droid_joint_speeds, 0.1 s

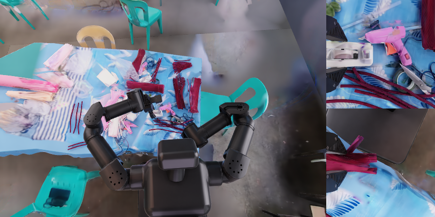R joints -84 -37 111 -150 -70 68 -14, 175 -41 41, 5 27 -96, 91 38 15, 30. L joints -91 38 -103 -100 46 56 -40, 455 96 58, 2 -20 -98, -100 -9 0, 51. Camera -11 46 1232, 39 -2 -92, -7 -100 -1

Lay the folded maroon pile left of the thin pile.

[-0.38, -0.25, -0.15, -0.08, 0.04, -0.04, 0.54, 1.00, -0.22, 0.31, 0.03, -0.46, 0.11, 0.20, -0.03, 0.92]
